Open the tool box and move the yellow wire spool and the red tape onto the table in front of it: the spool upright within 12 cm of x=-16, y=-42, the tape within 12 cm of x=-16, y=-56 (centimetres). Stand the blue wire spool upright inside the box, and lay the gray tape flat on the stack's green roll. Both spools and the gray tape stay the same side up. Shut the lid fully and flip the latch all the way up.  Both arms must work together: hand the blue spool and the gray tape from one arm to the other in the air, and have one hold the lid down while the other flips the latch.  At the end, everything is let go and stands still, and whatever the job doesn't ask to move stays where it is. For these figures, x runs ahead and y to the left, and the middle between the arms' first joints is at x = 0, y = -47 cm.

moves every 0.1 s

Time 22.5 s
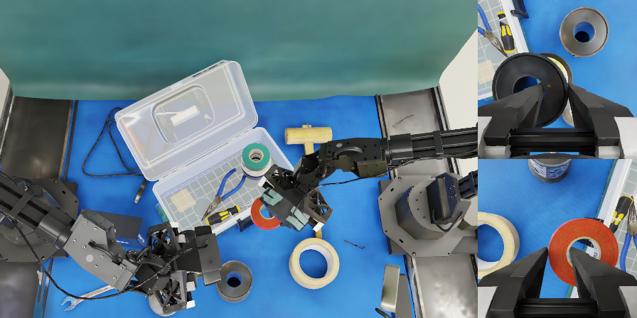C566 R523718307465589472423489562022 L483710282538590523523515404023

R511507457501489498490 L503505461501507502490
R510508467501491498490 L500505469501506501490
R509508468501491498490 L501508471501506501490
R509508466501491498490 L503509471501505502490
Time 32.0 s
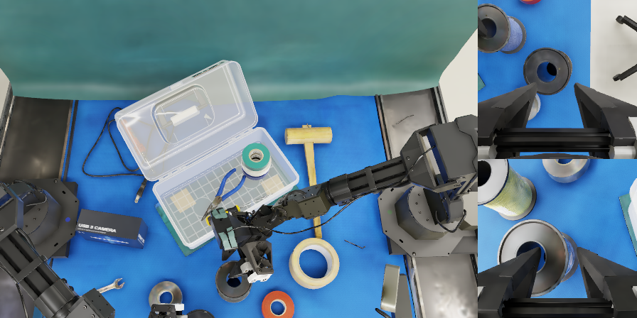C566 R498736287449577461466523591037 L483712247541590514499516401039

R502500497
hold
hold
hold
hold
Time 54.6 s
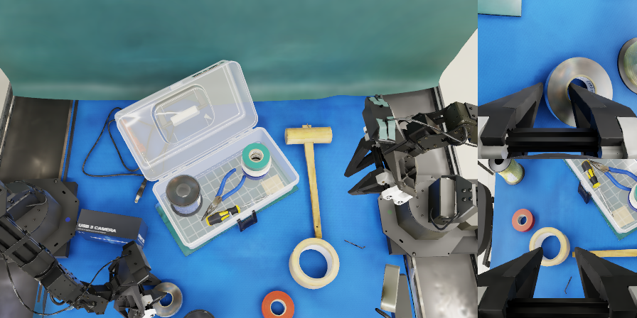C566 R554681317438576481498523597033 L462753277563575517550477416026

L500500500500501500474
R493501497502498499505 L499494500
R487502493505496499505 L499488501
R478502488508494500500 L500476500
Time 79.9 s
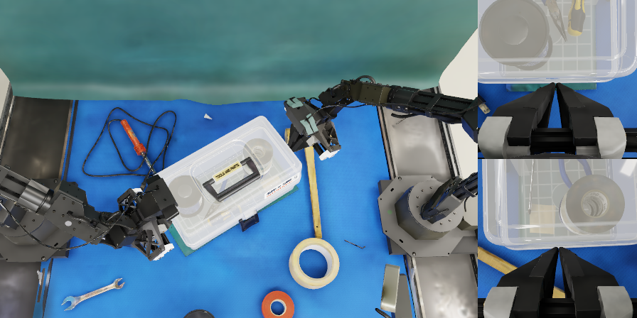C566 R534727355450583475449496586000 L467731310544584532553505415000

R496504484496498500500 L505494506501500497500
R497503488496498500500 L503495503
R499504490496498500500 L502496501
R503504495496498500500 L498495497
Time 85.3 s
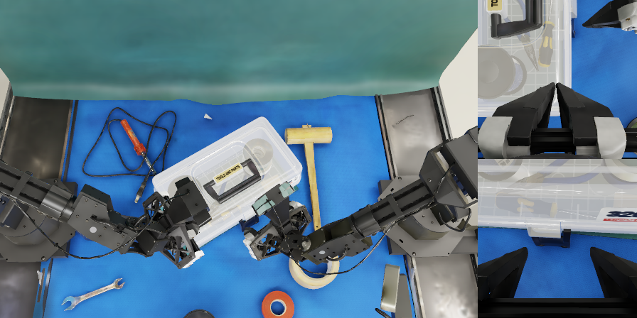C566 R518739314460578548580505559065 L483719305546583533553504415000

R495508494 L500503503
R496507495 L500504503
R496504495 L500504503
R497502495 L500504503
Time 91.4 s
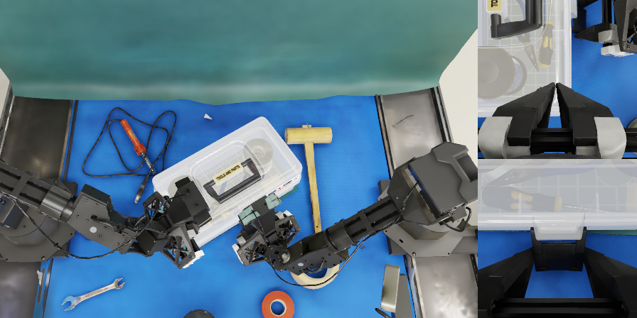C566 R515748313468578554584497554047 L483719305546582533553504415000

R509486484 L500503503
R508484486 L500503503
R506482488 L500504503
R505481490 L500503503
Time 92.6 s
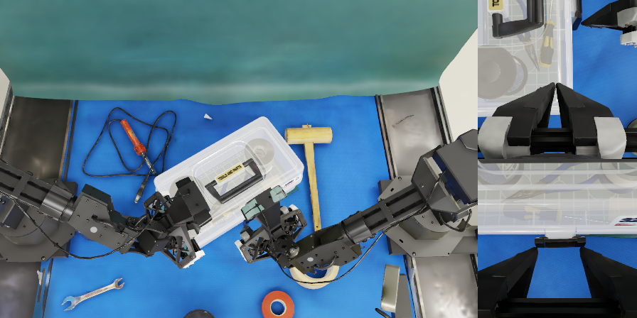C566 R516734313468578554584497555044 L484719305547582533552504415000

R494492503499499501514 L498503503
R494494504 L498503503
R494494502499500501494 L498504503
R494495501499500501487 L498503503
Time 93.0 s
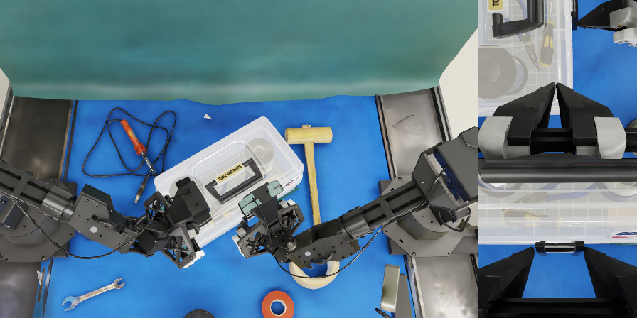C566 R515732315468578554584496554050 L484719305547582533552504415000

R495496501499499501492 L498503503
R494496500 L498503503
R494496500 L498503503
R494496500499499501495 L498503503
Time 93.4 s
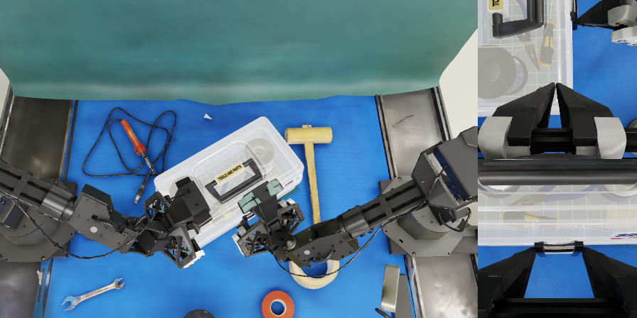C566 R515732315469578554584496554048 L484719305547582533552504415000

R494496500499499501505 L498503503
R494496500 L498503503
R494496501 L498503503
R494496500 L498503502
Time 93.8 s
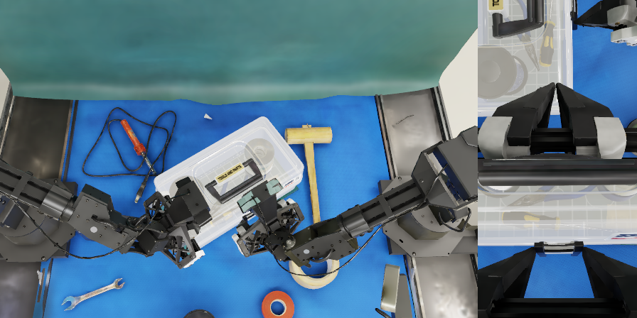C566 R515732315469579553584496554048 L484719305547582533553504415000

R495496501 L499503503
R495496500 L499503503
R495497500 L499503502
R495497500 L499503502
R495497500 L499503503
R495497500 L499503502
R495496500 L499503502
R495496500500499502518 L499503502
R495496500500499502518 L499503503
R497498499500499501512 L499503503
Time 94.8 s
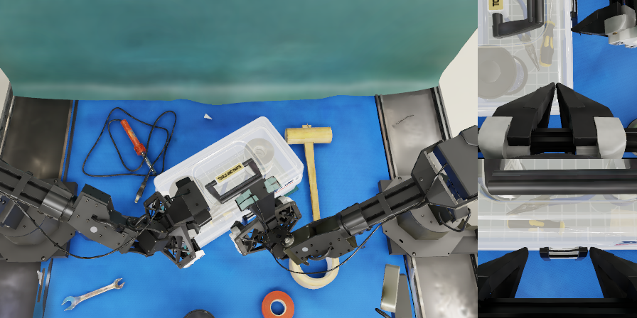C566 R513731316467578553583498555064 L484719305546582533553504415000

R501500498 L499503502
R501500498 L499503502
R501501498 L499503502
R501500498 L499503502
R503495498 L498496502
R505489497 L497488501
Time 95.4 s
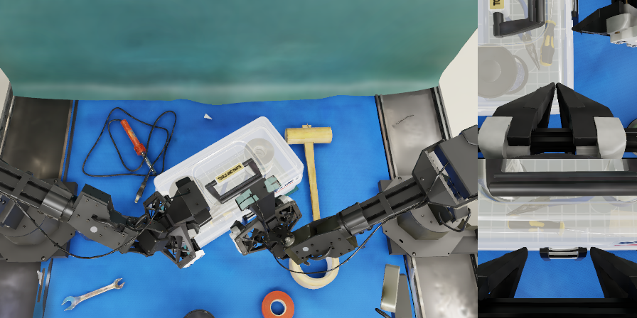C566 R513730316467578553583498555065 L483719305545583533553505415000

R507483495 L496476500499499501540
R509479493 L496464498499499499540
R508476491 L498456495498500496540
R508476491 L498455494498500496535
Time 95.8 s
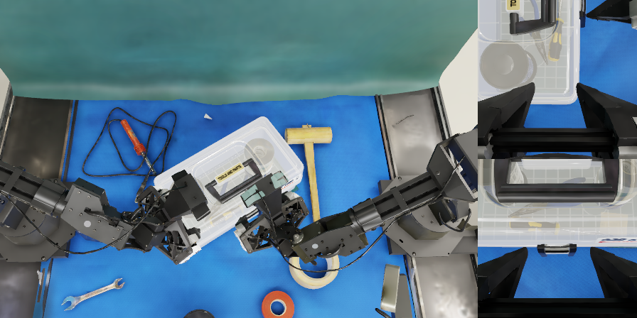C566 R516722315467578553583497555065 L480712306541584534555507417050

R507483492 L500468493499501496522
R505489493 L502478494499502496509
R503493494 L503484495499502496500
R503494494 L503485496499501496500
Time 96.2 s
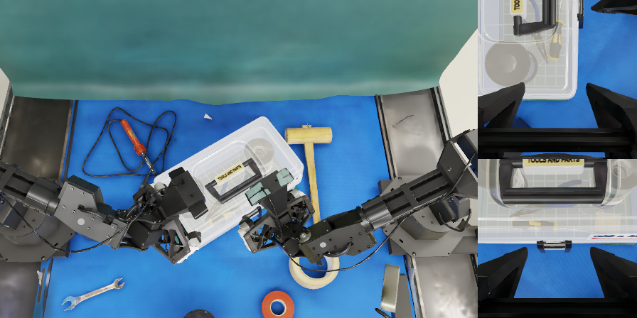C566 R517717315467578553583498555065 L480708305541584534555507417065

R501496494 L503486495499501496500
R501499495 L503486495499501496500
R500501496 L502490496499501497500
R500501495 L502494498
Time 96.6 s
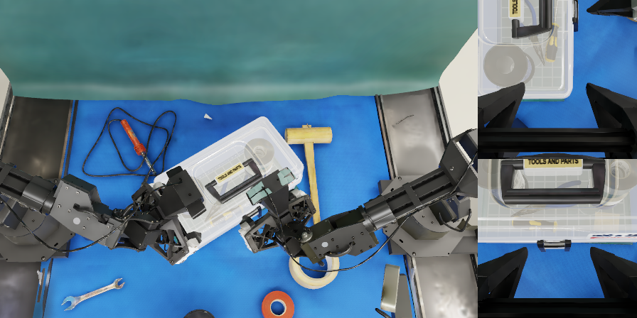C566 R517716314467578553583498555065 L481706304544583533555504416065

R501502496 L501497500
R500502496
R500502496
R500502498
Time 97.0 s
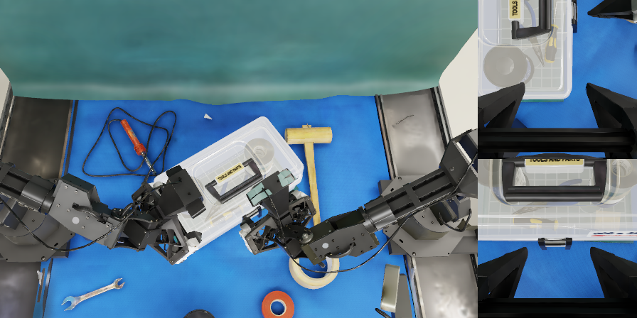C566 R517716314467578553583498555065 L481705304545583533555504416065

hold
hold
hold
hold
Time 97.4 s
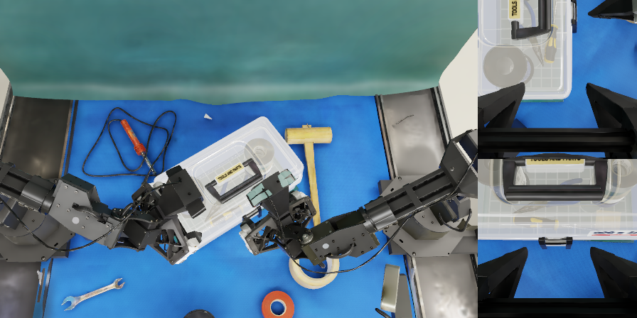C566 R518716313467578553583498556065 L481705304545583533554504416065

hold
hold
hold
hold
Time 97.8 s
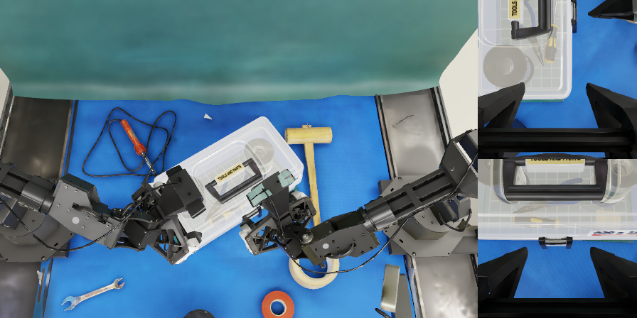C566 R518716313467578553583498556065 L481705304545583533554504416065

hold
hold
hold
hold
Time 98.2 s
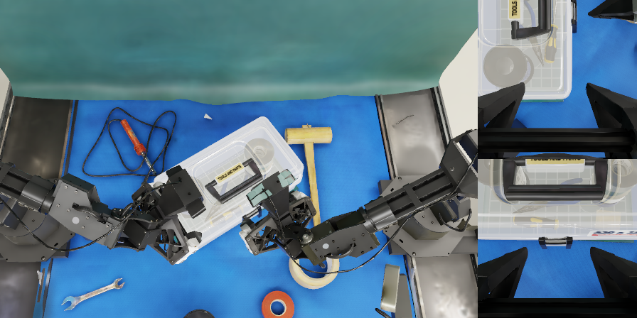C566 R518716313467578553583498556065 L481705304545583533554504416065

done
